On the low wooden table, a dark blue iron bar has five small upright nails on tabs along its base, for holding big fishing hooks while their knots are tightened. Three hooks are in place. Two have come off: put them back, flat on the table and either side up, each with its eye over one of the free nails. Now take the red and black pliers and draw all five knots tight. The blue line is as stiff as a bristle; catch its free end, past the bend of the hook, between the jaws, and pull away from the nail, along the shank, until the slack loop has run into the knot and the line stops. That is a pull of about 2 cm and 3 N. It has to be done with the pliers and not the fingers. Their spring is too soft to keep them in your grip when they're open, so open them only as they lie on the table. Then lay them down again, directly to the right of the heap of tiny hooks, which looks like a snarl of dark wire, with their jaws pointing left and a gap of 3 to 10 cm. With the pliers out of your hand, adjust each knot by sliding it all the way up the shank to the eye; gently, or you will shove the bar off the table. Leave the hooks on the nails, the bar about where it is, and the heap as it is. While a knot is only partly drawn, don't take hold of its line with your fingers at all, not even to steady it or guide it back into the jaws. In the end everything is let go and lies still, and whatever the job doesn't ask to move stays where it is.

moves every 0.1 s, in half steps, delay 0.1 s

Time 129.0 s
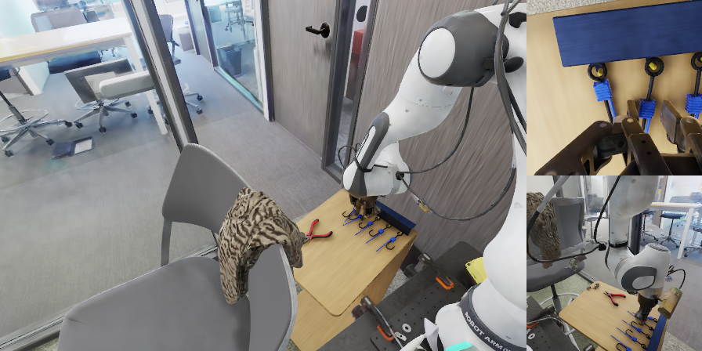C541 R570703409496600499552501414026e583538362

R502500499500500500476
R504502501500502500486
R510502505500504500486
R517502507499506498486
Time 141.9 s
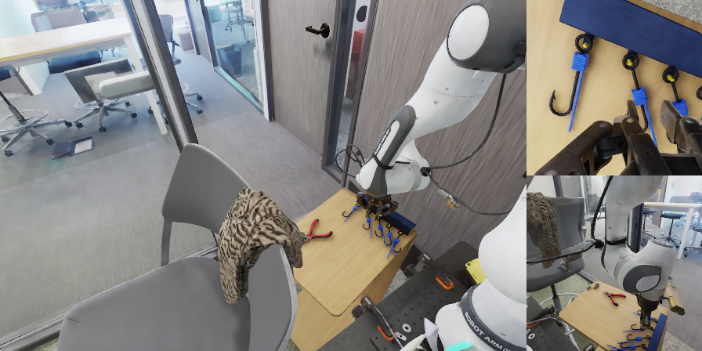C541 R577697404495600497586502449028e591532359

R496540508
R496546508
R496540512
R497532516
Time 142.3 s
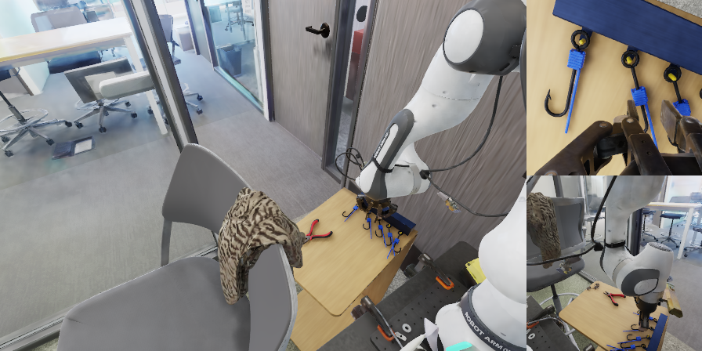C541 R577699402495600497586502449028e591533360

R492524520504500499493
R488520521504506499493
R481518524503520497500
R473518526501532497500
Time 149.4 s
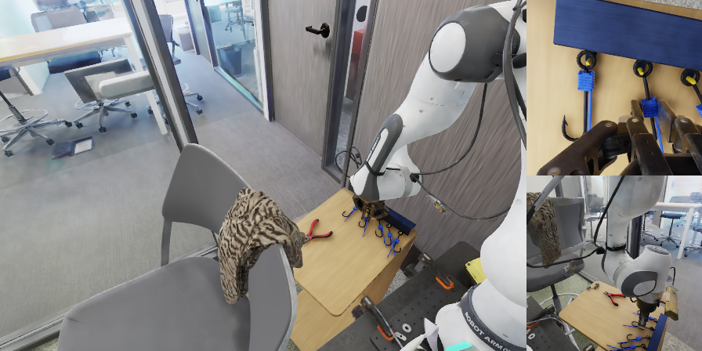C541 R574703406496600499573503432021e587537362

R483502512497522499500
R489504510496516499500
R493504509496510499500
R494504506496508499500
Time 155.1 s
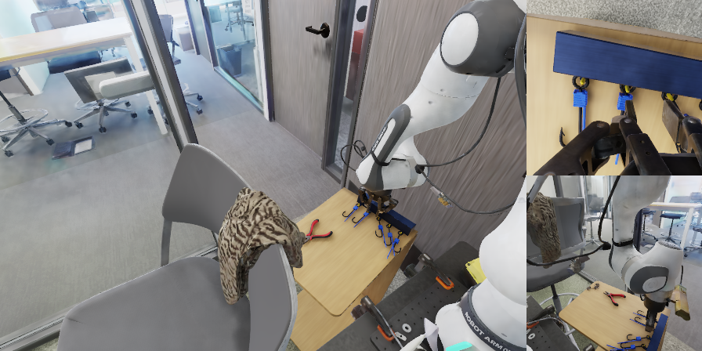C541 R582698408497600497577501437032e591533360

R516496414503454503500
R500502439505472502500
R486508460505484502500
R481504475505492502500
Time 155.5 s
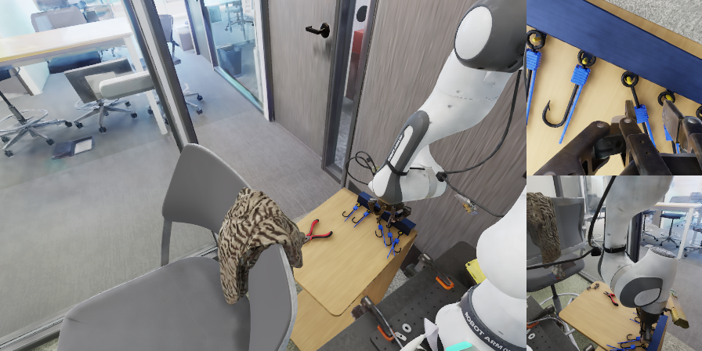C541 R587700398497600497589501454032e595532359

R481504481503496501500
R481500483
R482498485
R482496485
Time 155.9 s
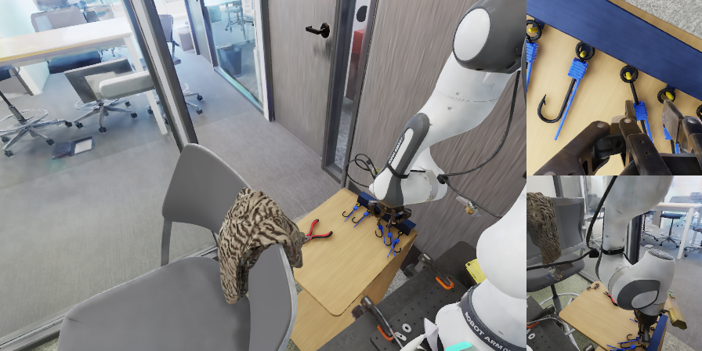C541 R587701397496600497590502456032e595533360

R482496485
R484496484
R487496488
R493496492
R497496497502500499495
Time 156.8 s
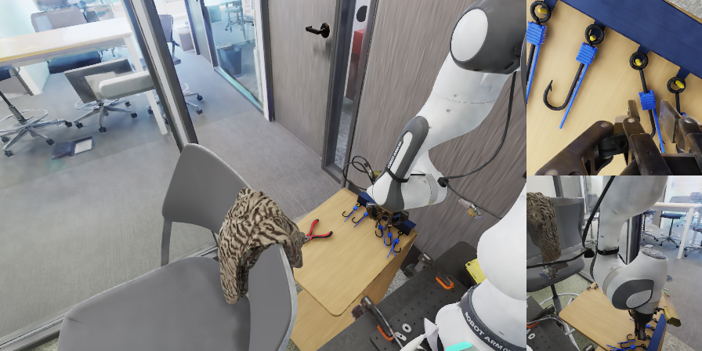C541 R584701395496600498591503458027e594533360

R508496504
R506496504
R503496503
hold
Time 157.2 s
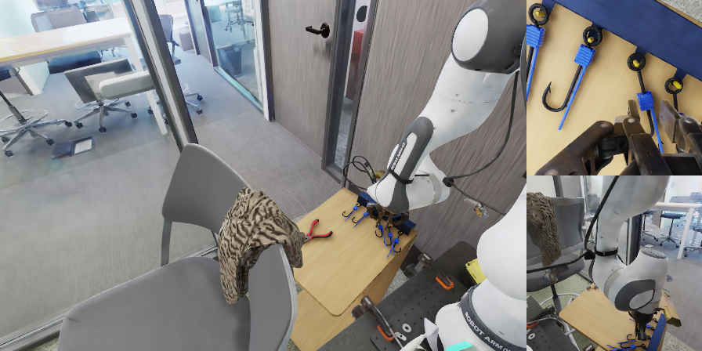C541 R584700395496600499590503457027e595533360

hold
hold
hold
hold
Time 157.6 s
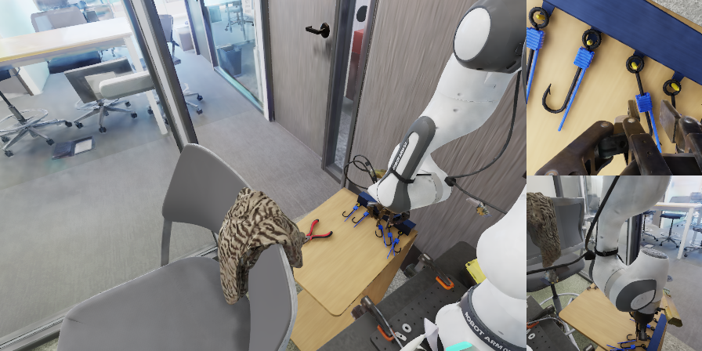C541 R585700396496600499590503457027e595533360

hold
R499506496
R499514496
R497520497
R497526497
R497526497
R497524499
R497520503
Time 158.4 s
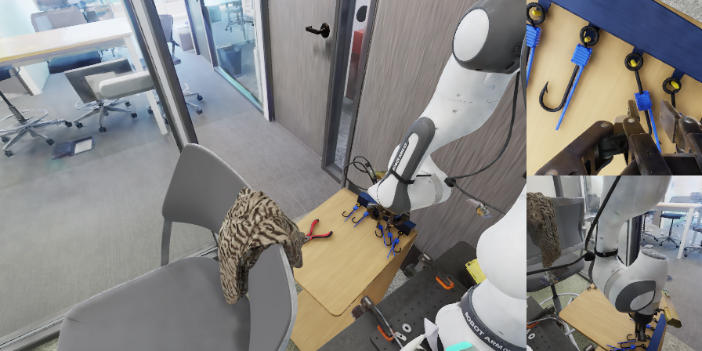C541 R585701395496600498590502457027e595533360

R498518505
R496516508
R499512509
R498508507
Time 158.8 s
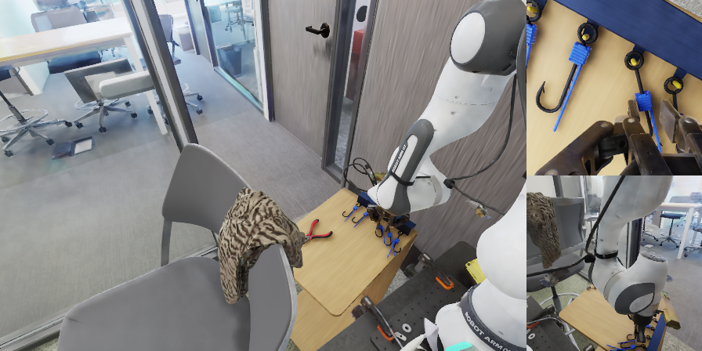C541 R585703394496600498590503457027e595534361

R499504504
hold
hold
R502496499
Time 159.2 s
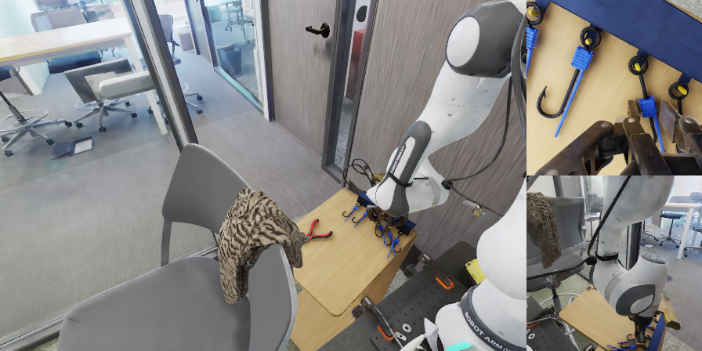C541 R584704395496600498590503457027e595536362

R502496499
R502496499
R502496499
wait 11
R501498496
R501500496
R494500496498508501495
R490498497498516501495
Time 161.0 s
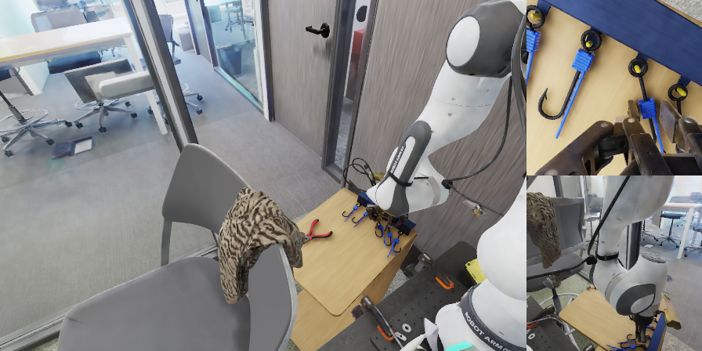C541 R585703396496600499590503457027e595536362

R480498503498532501495
R470498506496544501500
R462498511496552501500
R459498516496554499500
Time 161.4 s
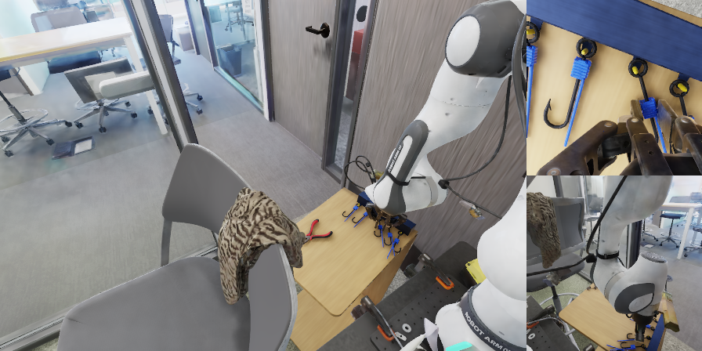C541 R583703396496600499582503444022e594535362

R464500519496546499500
R471502521496538499500
R480502515496524499500
R487504511496514499500
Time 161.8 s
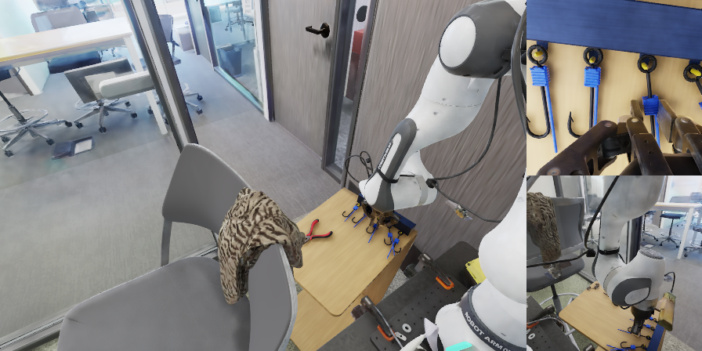C541 R579703398496600500568503427022e591535362

R489504506496508499500
R491504505496504501500
R491504505
R491504505
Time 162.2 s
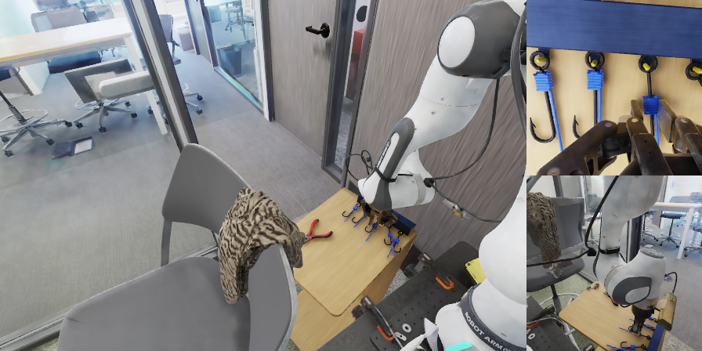C541 R579702398496600499566502425022e590535361

R491504505
R493504505
R496506501
R500506500
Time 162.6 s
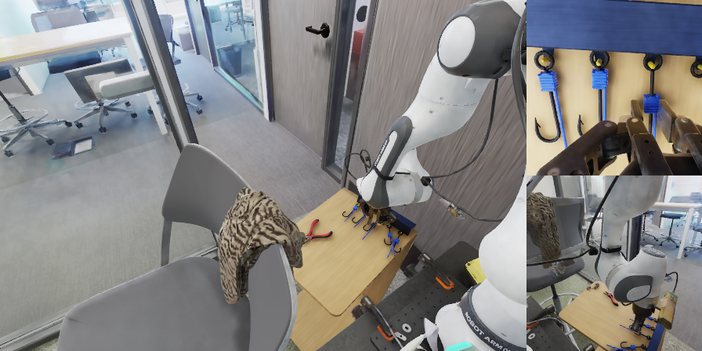C541 R578702399496600498565501424022e590535361

R502506499
R502506499
R502506499
R502506499
R502504499
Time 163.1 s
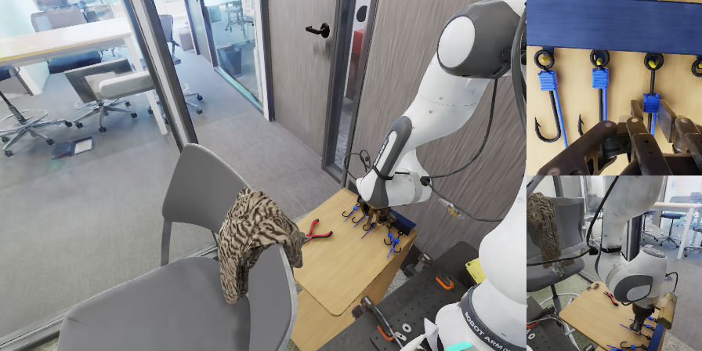C541 R578703399496600498565501424022e590535362

hold
hold
hold
hold
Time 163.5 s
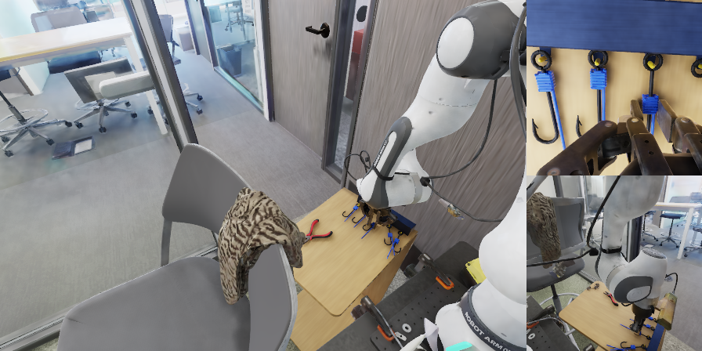C541 R578703399496600498565501424022e590536362

hold
hold
hold
R500500500502500499478
R500500500502502499478
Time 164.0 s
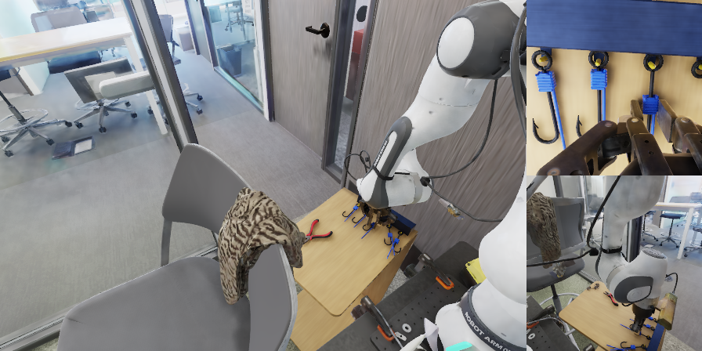C541 R578703399495600498565501424020e590536362

R503500501502500499482
R505500502502500499487
R508500506502500499487
R513500508500500500487
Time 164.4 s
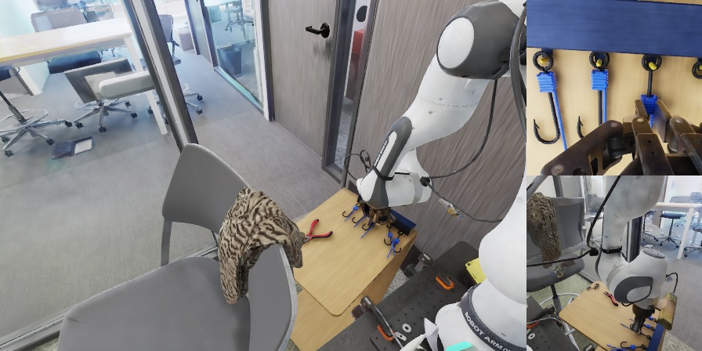C541 R578703399495600498565501424014e591536362

R519500512
R523500517500498500490
R524502521
R524502521
R520502516
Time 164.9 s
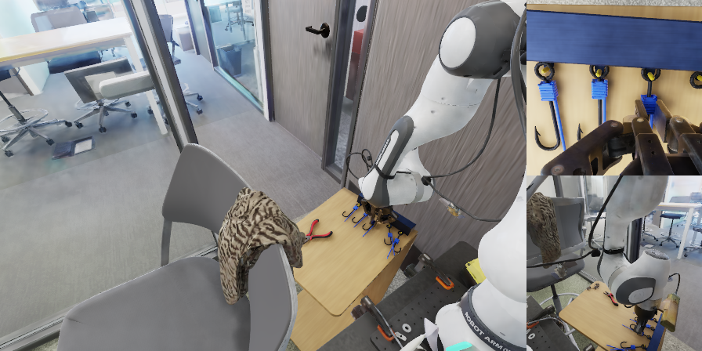C541 R580703401495600499565502424014e592536362

R517502513
R512502509
R508502506
R506500504
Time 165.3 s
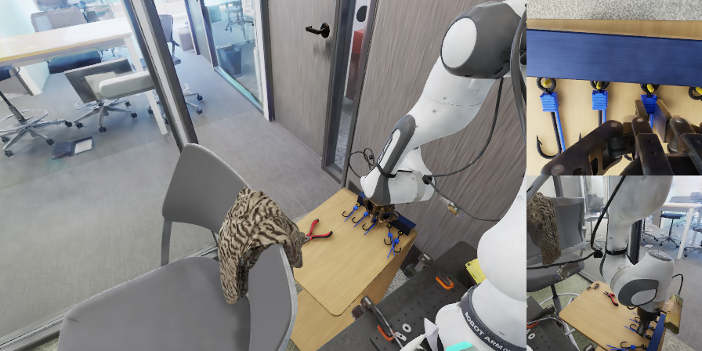C541 R582703402495600499565503424014e593536363

R506500504
R506500504
R506500504
R506500504
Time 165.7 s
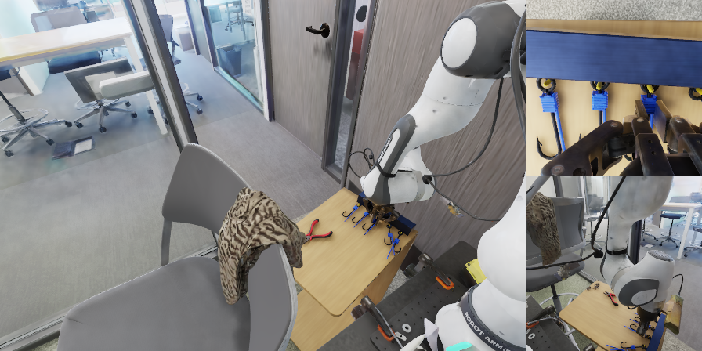C541 R582703402495600499565502424014e593536363

R506500504
R508500506
R509500507
R509500507
R508500506
R508500506
R508500506
R508500506
R508500506
R508500506
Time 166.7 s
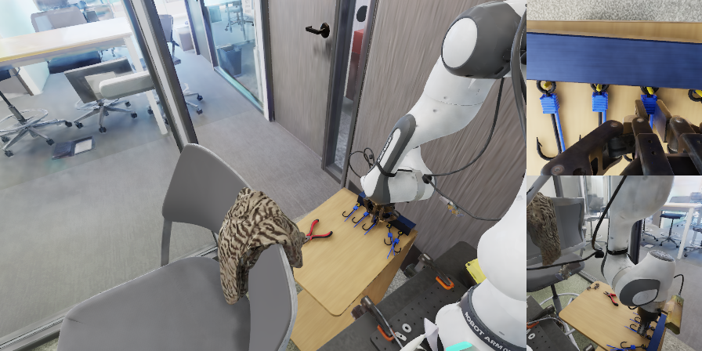C541 R582703403495600499565502424014e593537363

R508500506
R508500506
R503500501499498498518
R499500498499498498518
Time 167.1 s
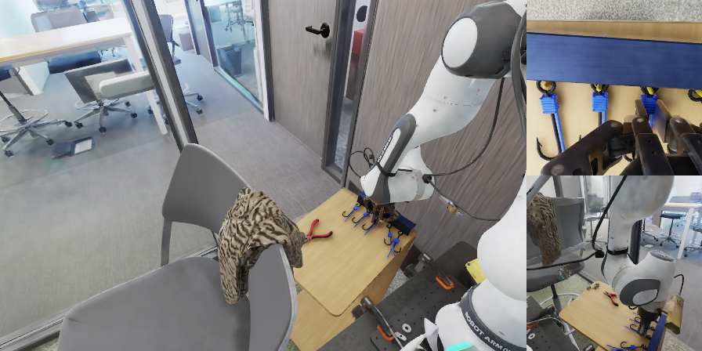C541 R582703403495600498565502424014e593536363

R499490498499498498518
R499482496499498498508
R500468494
R502454493
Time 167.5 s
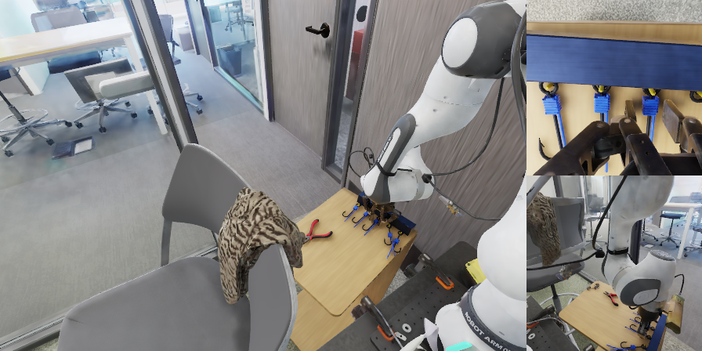C541 R582703403495600499565502424032e593536362

R502446493
R502444489
R503454480
R505464473497494499500
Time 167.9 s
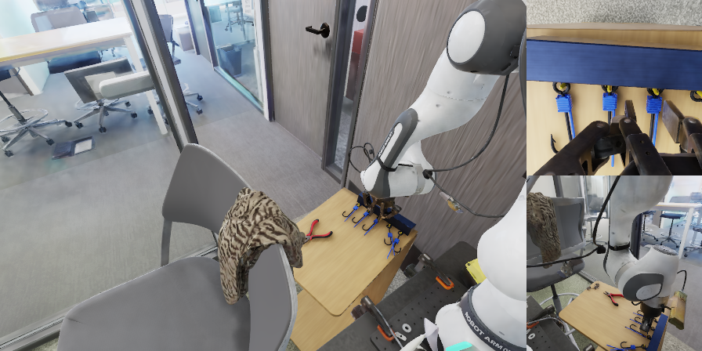C541 R582699405495600500565503424032e594534360

R517474452497484499500
R529480437497474499500
R541482422499466498500
R547482418502462499500
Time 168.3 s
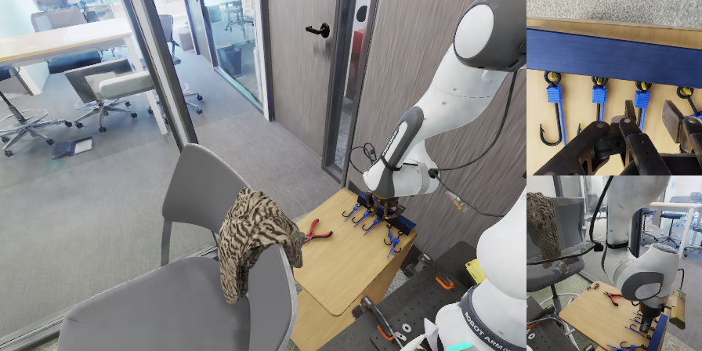C541 R584698402495600498571502429032e595532359

R542490426502466499495
R534498435504472499495
R518506455504482499500
R507512470504488501500
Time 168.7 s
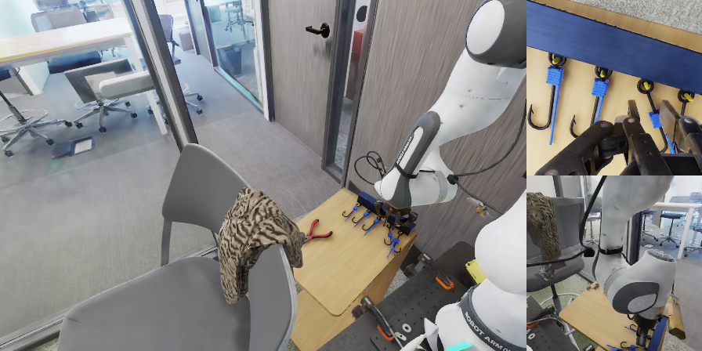C541 R591699393496600497581502441027e599531358

R498510482503492501500
R497508486
R499504490
R500500494
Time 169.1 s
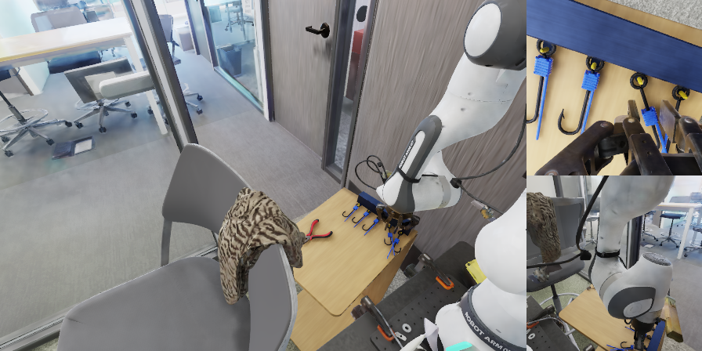C541 R591700391496600497583502444027e599532359

R500498494
R500498494
R500498494
R501498491
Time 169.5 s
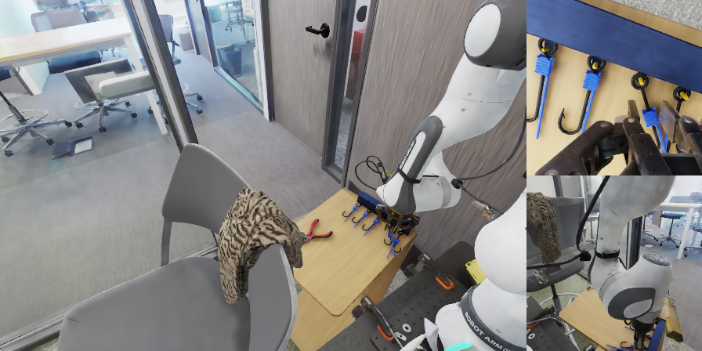C541 R591701391495600498583503445027e599532359

R502498493
R501498496
hold
hold
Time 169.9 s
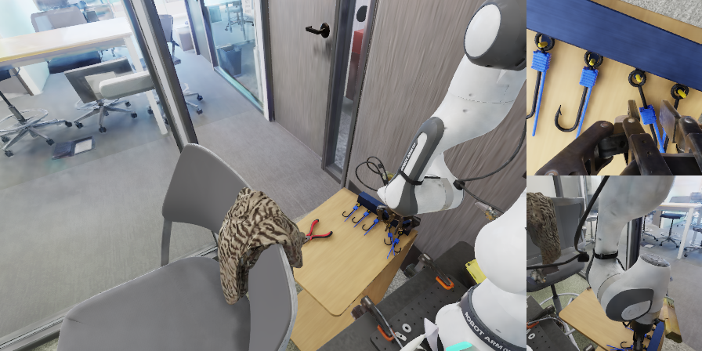C541 R591701390495600498584503446027e600532359

hold
hold
R498504501
R498510501
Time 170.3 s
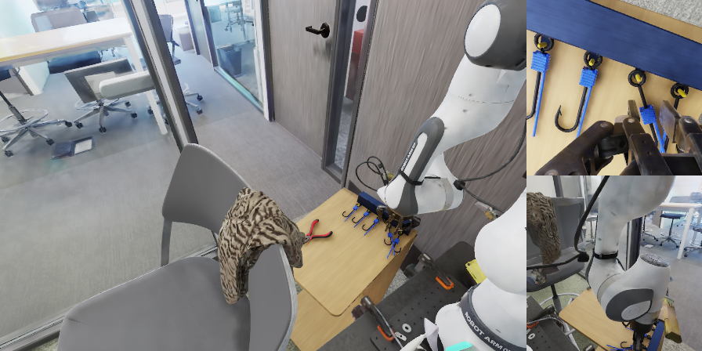C541 R591701390495600498583503445027e600532359

R498516501
R497522499
R497520499
R498516501
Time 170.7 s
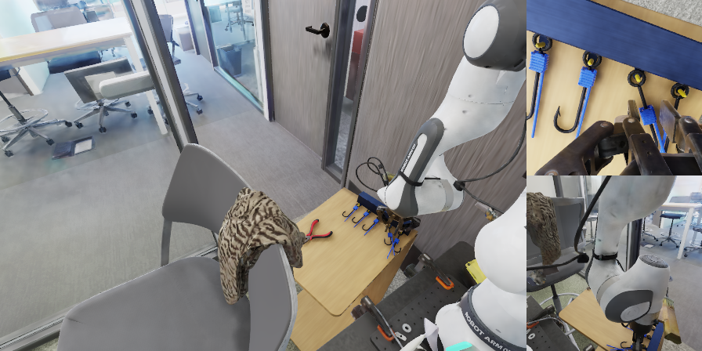C541 R591701389495600498583503445027e600533360

R498512505
R498510507
R498508507
R498508507
R498508507
R498508507
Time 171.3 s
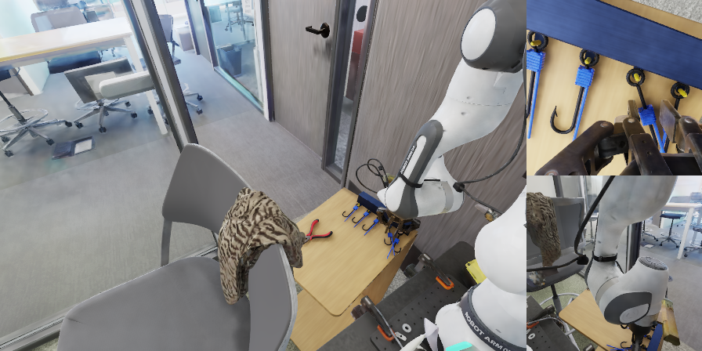C541 R591702389495600498583503445027e599534361

R498506505
R499504503
hold
hold
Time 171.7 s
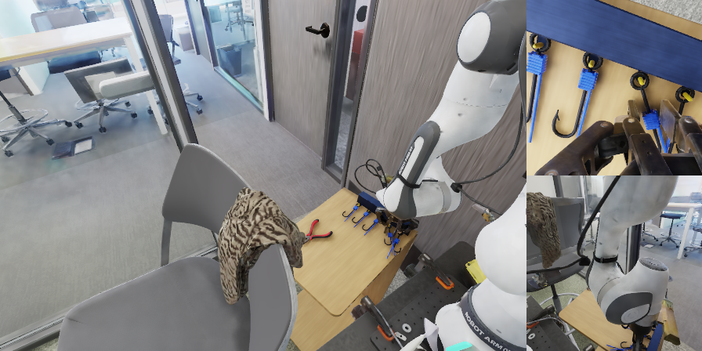C541 R591703390495600498583503445027e599535361

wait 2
R497498499500506500495
R495498498500510500495
R487498498499520498500
R478498497499528498500
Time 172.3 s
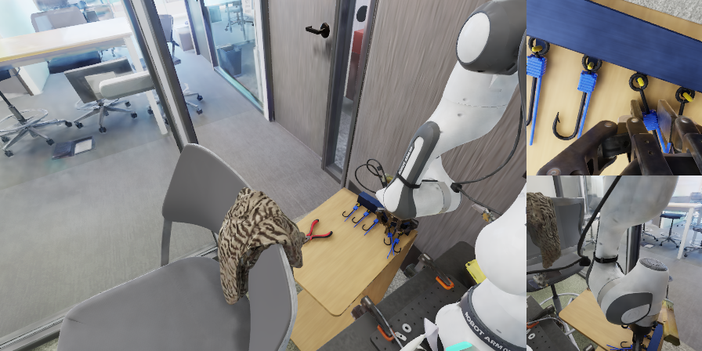C541 R591704390496600498582503443022e598535362

R472496499499536498500
R468496500497538499500
R473496501498532501500
R477496502498526501500
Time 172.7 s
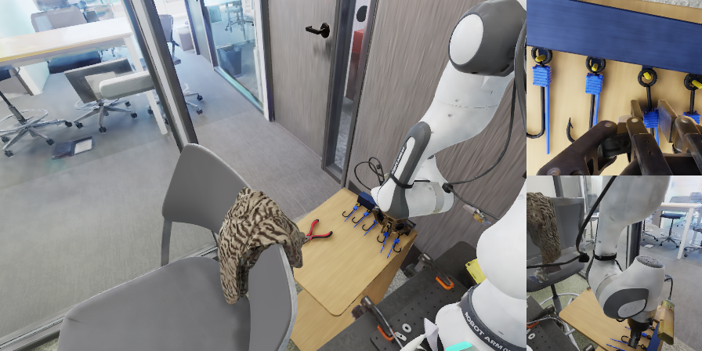C541 R587704390496600498572501430022e595535362

R485496501498518501500
R490496501498510501500
R492498501498506501500
R493498498
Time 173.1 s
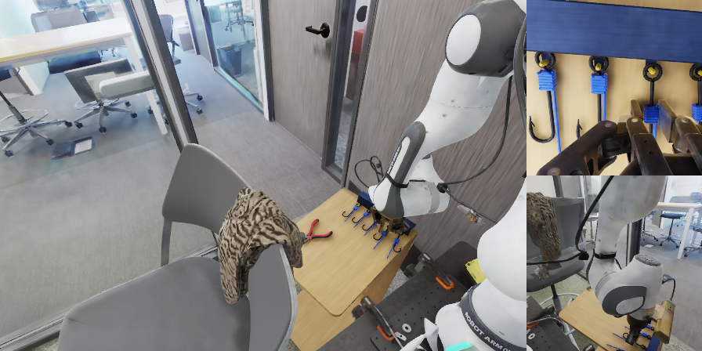C541 R586703391496600499566501425022e594535361

R493498498
R495498498
R495498498
R497498497
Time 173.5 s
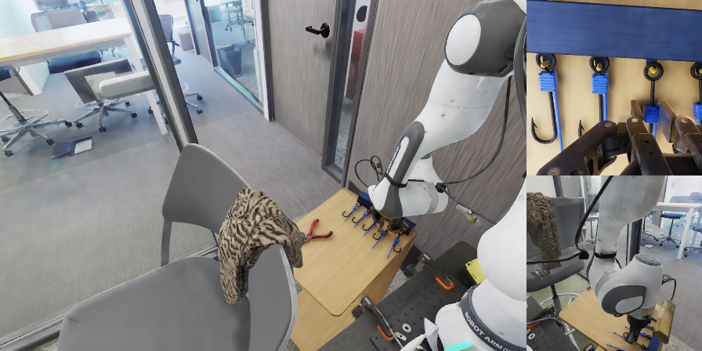C541 R585703391496600499564501424022e594535361

hold
hold
hold
hold
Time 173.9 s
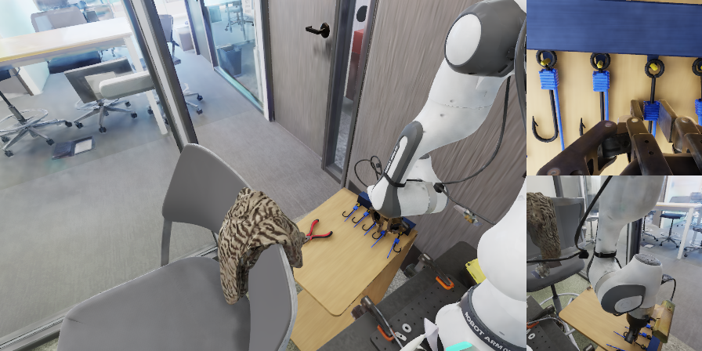C541 R585703391496600498564501423022e593535361

hold
hold
hold
hold
